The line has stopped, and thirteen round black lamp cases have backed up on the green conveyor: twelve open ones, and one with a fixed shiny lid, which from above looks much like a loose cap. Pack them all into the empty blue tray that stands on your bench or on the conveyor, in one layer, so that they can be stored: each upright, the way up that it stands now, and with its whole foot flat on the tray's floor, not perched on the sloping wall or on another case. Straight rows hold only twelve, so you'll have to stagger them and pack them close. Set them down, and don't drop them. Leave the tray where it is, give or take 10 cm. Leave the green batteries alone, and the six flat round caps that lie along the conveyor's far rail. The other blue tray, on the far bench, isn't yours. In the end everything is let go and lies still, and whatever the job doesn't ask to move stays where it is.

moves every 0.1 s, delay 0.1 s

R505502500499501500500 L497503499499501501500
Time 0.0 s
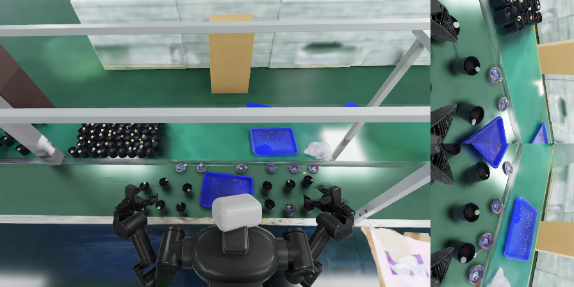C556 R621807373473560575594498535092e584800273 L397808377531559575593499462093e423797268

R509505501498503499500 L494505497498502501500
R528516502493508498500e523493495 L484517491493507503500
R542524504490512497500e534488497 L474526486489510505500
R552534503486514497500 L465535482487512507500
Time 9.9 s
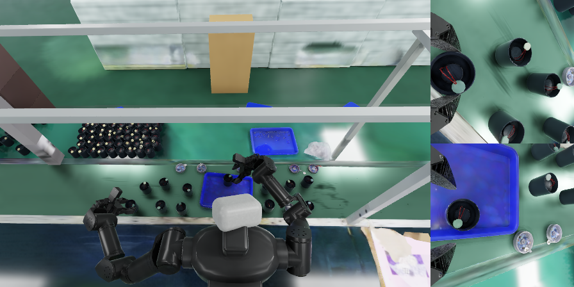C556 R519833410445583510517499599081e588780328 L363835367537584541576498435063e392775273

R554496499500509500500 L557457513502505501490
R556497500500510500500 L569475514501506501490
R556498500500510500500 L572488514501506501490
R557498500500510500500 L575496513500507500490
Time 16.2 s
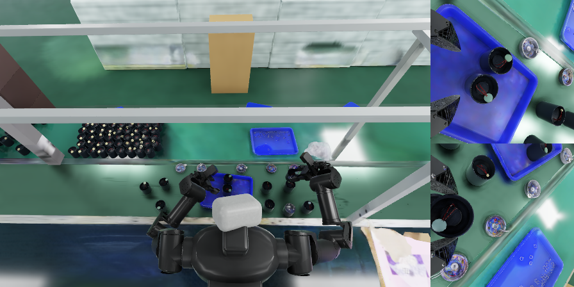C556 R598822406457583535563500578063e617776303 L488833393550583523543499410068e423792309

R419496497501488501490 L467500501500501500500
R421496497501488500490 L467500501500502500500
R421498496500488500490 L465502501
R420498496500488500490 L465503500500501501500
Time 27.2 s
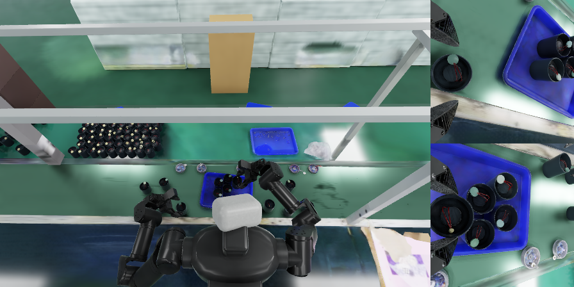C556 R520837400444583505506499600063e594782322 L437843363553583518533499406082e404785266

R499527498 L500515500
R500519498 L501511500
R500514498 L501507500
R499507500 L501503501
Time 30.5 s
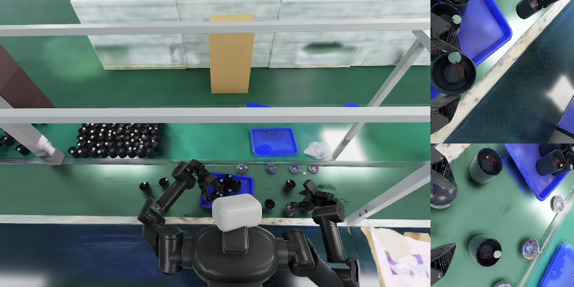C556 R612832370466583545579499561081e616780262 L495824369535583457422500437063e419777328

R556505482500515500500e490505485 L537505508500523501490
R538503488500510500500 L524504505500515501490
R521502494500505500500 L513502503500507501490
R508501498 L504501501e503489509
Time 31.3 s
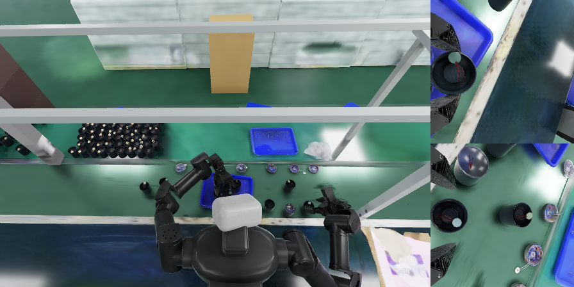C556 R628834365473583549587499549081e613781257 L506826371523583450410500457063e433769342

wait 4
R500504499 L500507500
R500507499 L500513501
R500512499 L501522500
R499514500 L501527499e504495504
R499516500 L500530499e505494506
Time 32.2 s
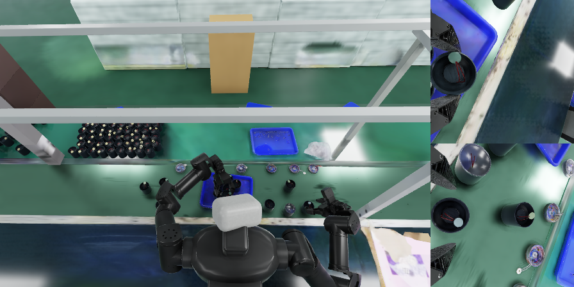C556 R629837364473583549587500549081e612781257 L507833371525583450410501457063e435770342

R499516500 L495530502
R499515500 L498528501
R499514500 L501526500
R500510501 L501519499
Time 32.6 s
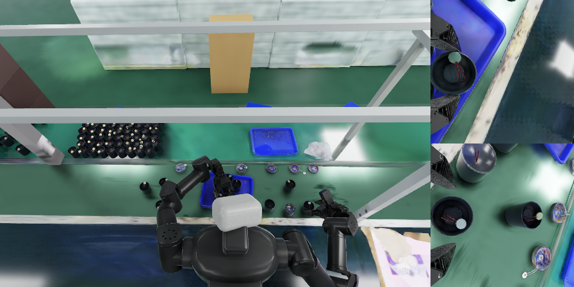C556 R629843364473583549587499549081e611782257 L506844372524584450410500457063e438769343

R499507500 L501513498e507495504
R500503501 L501507499e503494505
R499502500 L497503500
hold
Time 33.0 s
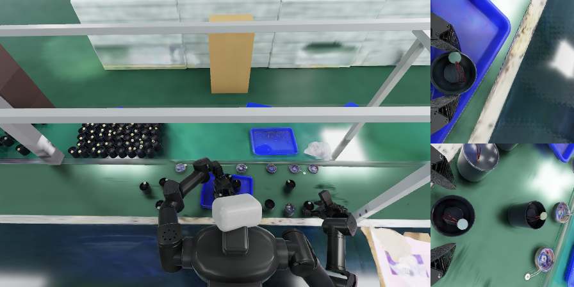C556 R629845364473583549587500549081e610783257 L505848372523583450410499457063e440768344

hold
hold
R500500501500500499460 L501500500500500499520
R500500501500500500460 L501500500500500499520
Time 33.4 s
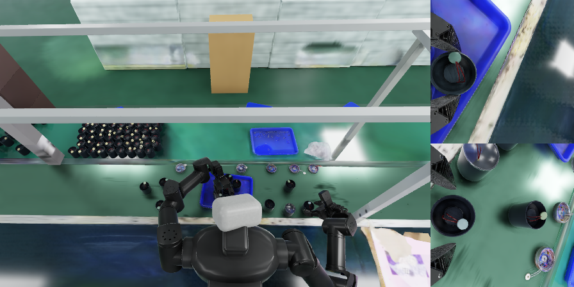C556 R629845364473583549587499549076e610783257 L506848372524583450410500457063e440768344

R499500500500500500460 L500490500500500500518
R500500500500500500460 L500481500500500500509
R500489500500500500460 L491471503500496499500
R500478500500500500460 L481466504500492500500e458481499
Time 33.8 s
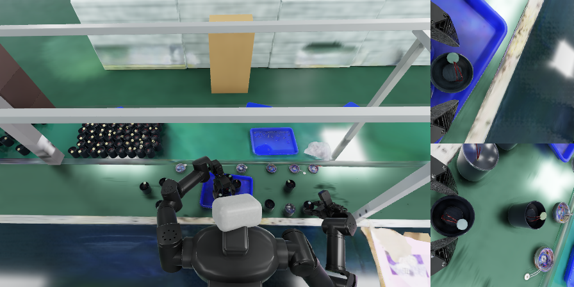C556 R628844364473583549587500549062e611782257 L505841372525583450411500455082e433766343

R492460503501499499490 L459476509501484500500e441481488
R484450504501498500490 L442489511501477501500
R464450508501494500490 L430497511500472501500
R449457510501492499490 L430496511500472500500
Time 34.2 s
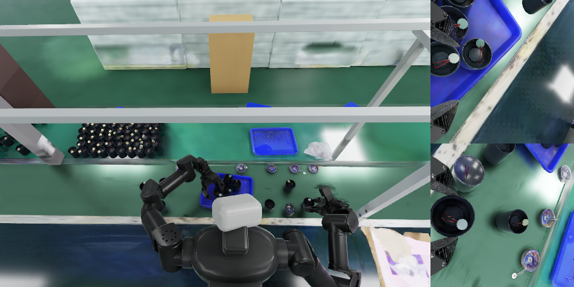C556 R621827365471583548586500551062e614780258 L485834377539583461429500429082e411760335

R436473511501490499490 L429496512500471500500
R434487510501490499490 L429497512500471500500
R433495510501490500490 L429498511500471500500e464489457
R433496511501490500490 L428499512500471501500e470489459
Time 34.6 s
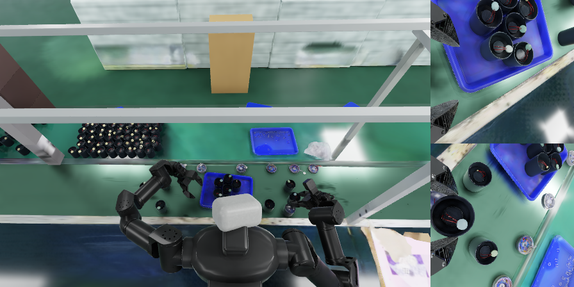C556 R595820369466583544579500561063e616781265 L456833383552583480465500406082e392754320

R434496510500490500490 L429500512500471500500
R433496510500490500490 L429500513500471500500
R433497511501490500490e488512541 L426502512499470501500
R433498511501490500490e483513543 L427502512499470501500
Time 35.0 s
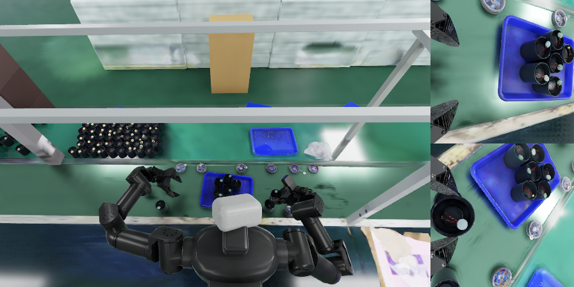C556 R569820374462583540571499570063e614784279 L428833389556583504507500400082e383748307

R430500510501490501490 L427503511500471501500
R432500510501490500490 L427504511500471501500
R433501509500490500490 L426505511499471501500
R433502509500490500490 L427505512499471501500
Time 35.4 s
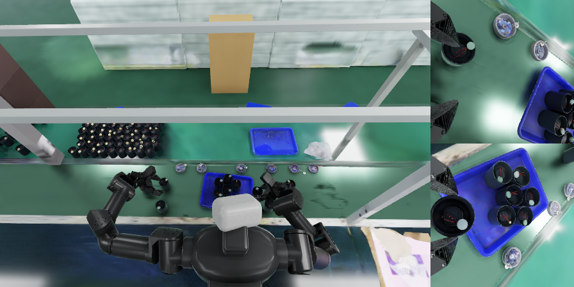C556 R543820378456583535561499579063e603789295 L399834394550583526548499412082e379743301

R436505507499491500490 L433505511500473501500
R440506506499492500490 L438505510500475501500e501507498
R463503506500495500490 L459503506500484501500e502509499
R479501502 L479501505501491500500
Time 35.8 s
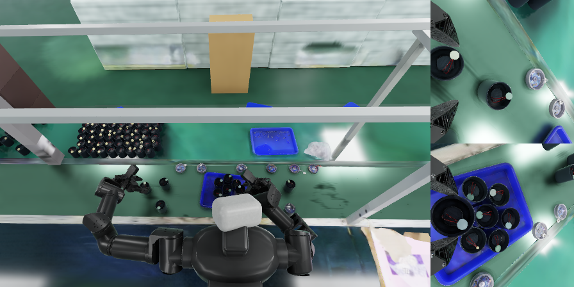C556 R520822381452583530552500585063e589793306 L375836398537584540574500433082e379743300

R494501502 L493501503501497500500
R498500501e495502499 L497501501
hold
hold
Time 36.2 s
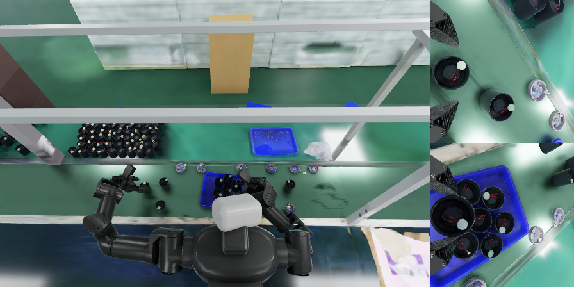C556 R518822382452583529552500585063e586794307 L374836399536583542576500435082e379745299

hold
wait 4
R500506499 L500504499
R500513499 L501508500
R500522499 L500513500
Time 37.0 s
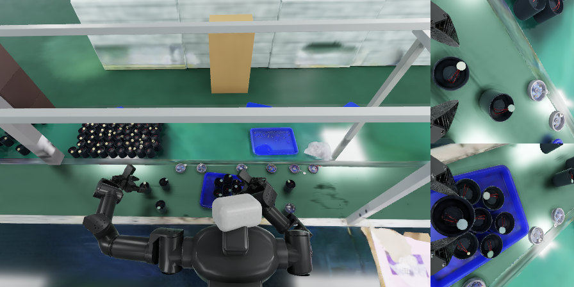C556 R518825382452583530552499586063e584795304 L374837399536583542576500435082e380746300

R500527499 L500516499
R500530498e485511475 L500518498
R500530498e485509477 L500519499
R499529498 L500517499
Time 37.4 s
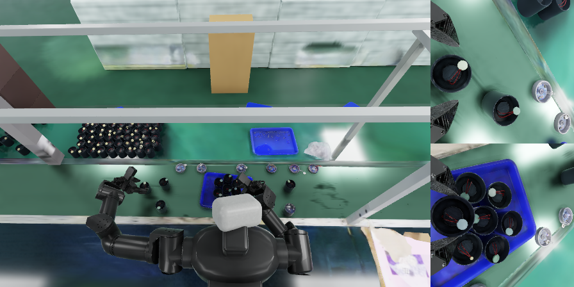C556 R518836382452583530551499586063e580799296 L374844399536583542576500435082e381749301

R500526499 L500515499
R500519499 L500511499
R501513499 L500509499
R500506500 L500504499
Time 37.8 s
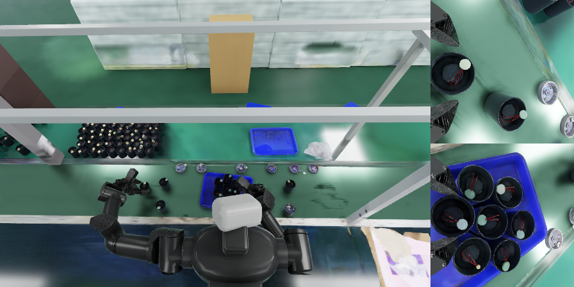C556 R518844382452583530552499586063e578800292 L374848399536583542576500435082e383752303

Re505499502 L500502499
Re505499503
hold
hold
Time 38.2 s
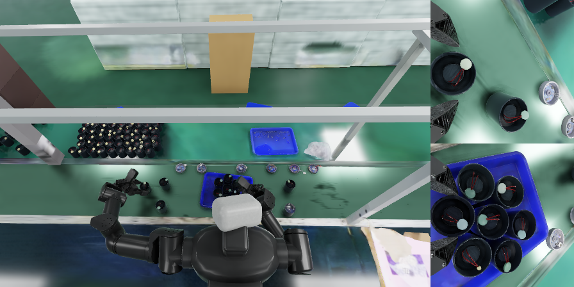C556 R518844382452583530552500585063e578800292 L374848399536583542576500435082e383753303

hold
R500500499500500500514 L500500500499500500460
L500500500500500500460
R500490500 L500499501500500500460
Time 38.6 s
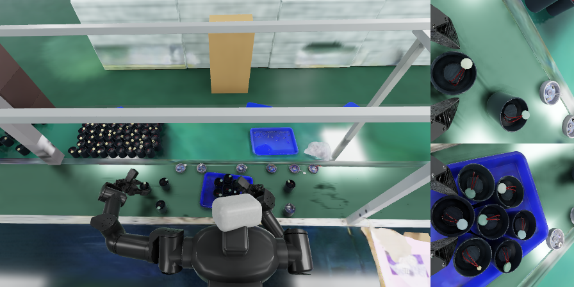C556 R518844382452583530552499585070e579800292 L374848399536583542576500435062e383753303

R500481500500500500496 L500500499500499500460
R503473501501498500492 L500489500500500499460
R507472499501498500493 L501479500500500499460
R517481497501497500500 L509460504501502500490
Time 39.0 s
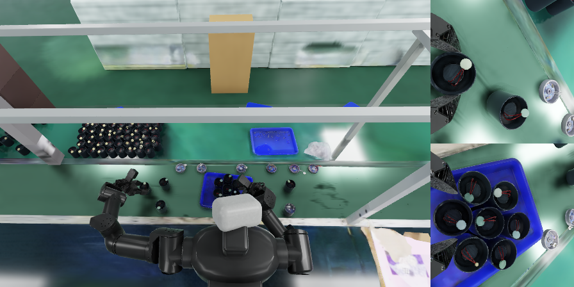C556 R520835381452583529551500586067e583799295 L374845398537583541576499435062e381750302

R523490494501495500500 L519447505501505501490
R530496493500495499500 L542448510501511500490
R531497492500494500500 L560454512501515500490
R532498492500494500500 L573471514501518499490
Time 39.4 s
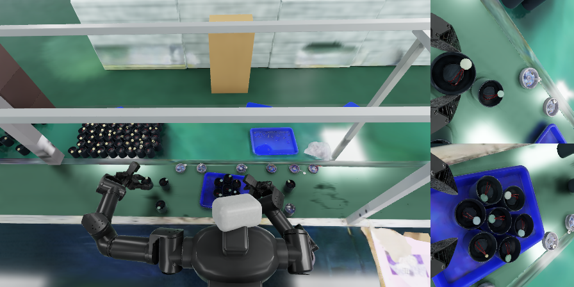C556 R529832378449583525543500590067e592796292 L389827400541584536567498426062e379743300

R532499492500495500500 L574484514502519500490
R531499492500495500500 L577493514501518499490
R532499492500495500500 L577495512501518499490e515528523
R532500492500495500500 L577496513501518499490e520531527
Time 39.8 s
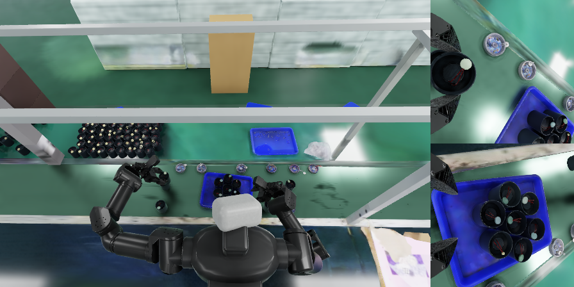C556 R541832374447582520535500594067e600793286 L418824405548584524545499411062e383748307

R532501492500496499500 L578496513501518498490
R533503491500496499500 L577497514501518498490
R532503491500495500500 L576499513501518499490
R533504491499495500500 L575502512501518499490
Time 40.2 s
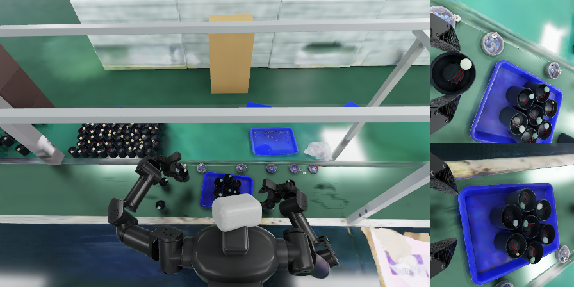C556 R553832370446582516527499596067e607789280 L448824409554584511521499402062e394758320

R533504492500495500500 L575502512500518499490
R531504493500496499500 L569503511500517500490e546516536
R528504492499496499500e517486492 L564503511500515500490e547513532
R518503495e514488495 L544501507500509498490
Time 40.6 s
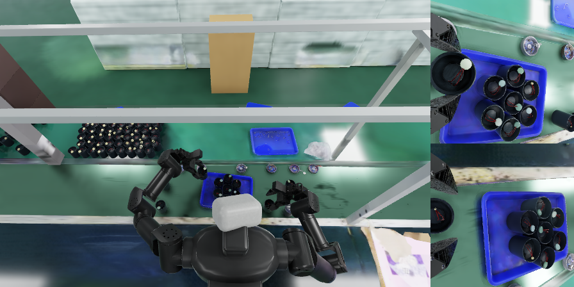C556 R564833367445582511519500598067e612786276 L477826413555583497496499400062e409763333

R512502498 L523500505501505499490
R504501498 L505501503
R502500500 L502499501
hold
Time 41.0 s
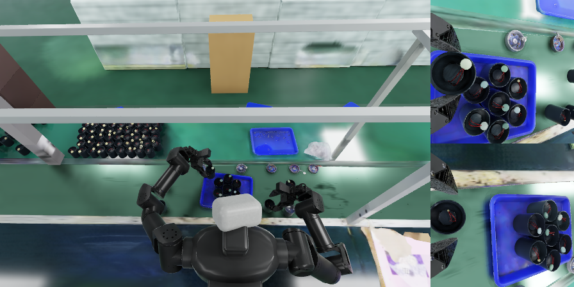C556 R567834366445583511519500598067e615783275 L482826414555583495491500400062e415764337

hold
hold
R501503501500499500514 L500506502
R502507502500499500514 L500513502
R501512501500500500512 L500522500
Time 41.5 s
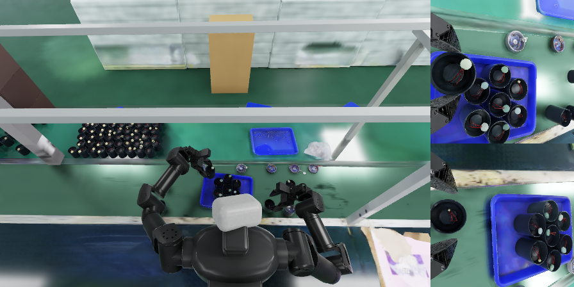C556 R568835366445583511519500598076e615783275 L482828414556583495491500400062e416765337

R499515499500500500505 L500527499
R499518498 L501531498
R499519499 L502531497
R499517499 L502529496
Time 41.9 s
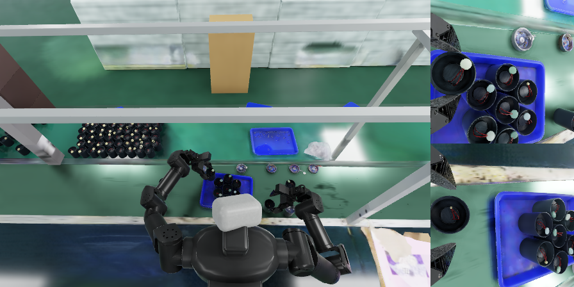C556 R568842367445583511519499598081e614784275 L483839414556583496491501400062e419768337

R499515499 L501526497
R500511499 L501520498
R499508499 L501514499
R499504500 L501507500
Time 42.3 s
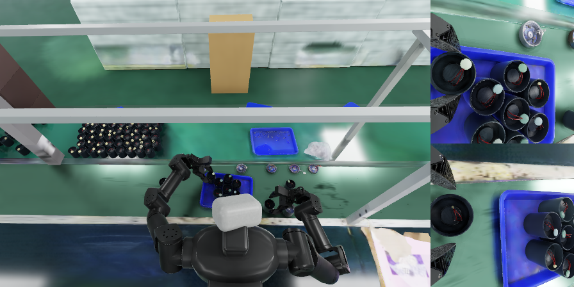C556 R568846366445583511519499598081e613785275 L483847414555583495491500400062e422770337

L500503500
hold
hold
hold
R499500500500500501460 L500500500500500500521
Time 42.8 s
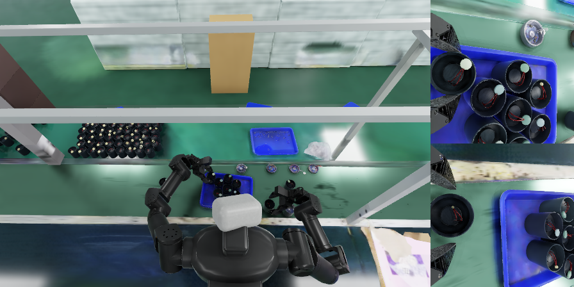C556 R568847366445583511519500598081e613785275 L483847414555583495491500400062e423770337

R500500500500500501460 L500500499500500500521
R500500500500500500460 L500490499500500500519
R501499500500500500460 L500480500500500500509
R500488500500500500460 L490470500500498500500
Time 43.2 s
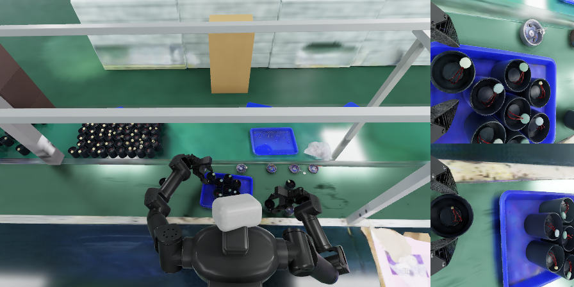C556 R568847366445583510518500598063e613785275 L483845413555583495491499400082e420769336

R500478500500500500460 L480464499500497500500
R494461502 L457473497501494500500
R489451502 L441484495501491500500
R475451505502497500490 L427494491500488500500
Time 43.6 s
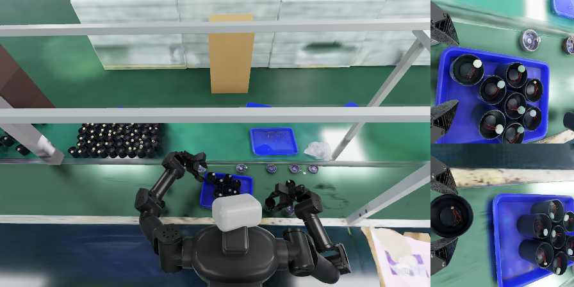C556 R566833366445583510519501598063e614784277 L468834412555583500500500400082e409766330

R465458505502495500490 L426495490500488500500e466497467
R457476503501494500490 L425498490500489501500e472497469
R456491504501495500490e498499528 L427499491500489500500
R454499502500494501490e495500528 L425501491500488500500
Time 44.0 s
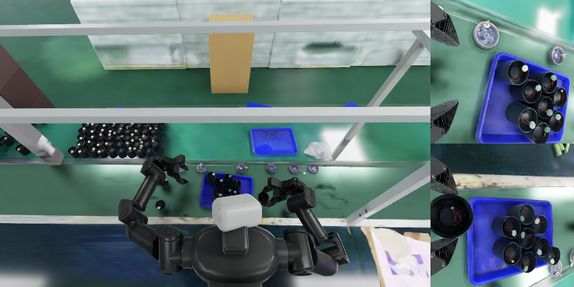C556 R550823368444583508514500599063e613784287 L439833409555583508515500401082e396764319

R456500502500494500490 L423504491500487500500
R459502503500495500490 L429506491499489500500
R461503503500495500490 L435508491499490501500
R475503502 L457505494500493500500
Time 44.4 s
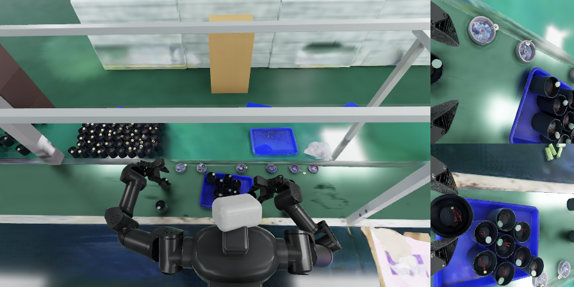C556 R534823370444583504507500600063e609785296 L410835406553583516530500405082e390761312

R486501500 L476503497500495500500e500503497
R496501501 L492501499e502505499
R498500500e503497502
Re504497501
